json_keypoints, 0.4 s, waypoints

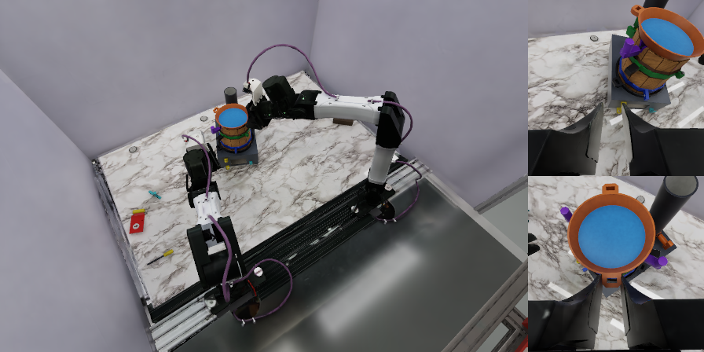R 426 -15 227, 73 46 -50, 53 -85 0, 26. L 406 166 178, 86 -45 -22, -40 -89 23, 27. Camera -183 311 940, 45 -29 -85, -54 -84 0
{"right": {"points": [337.9, -70.3, 287.3, 413.6, 4.4, 227.0, 438.1, -34.7, 227.0]}, "left": {"points": [302.1, 219.9, 204.9, 396.5, 145.3, 183.4, 415.3, 186.6, 172.8]}}

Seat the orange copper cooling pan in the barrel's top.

{"right": {"points": [336.7, -70.3, 286.3, 408.9, 10.3, 226.8, 440.4, -39.1, 227.0]}, "left": {"points": [302.2, 219.9, 204.9, 396.4, 144.8, 183.7, 415.6, 187.0, 172.9]}}
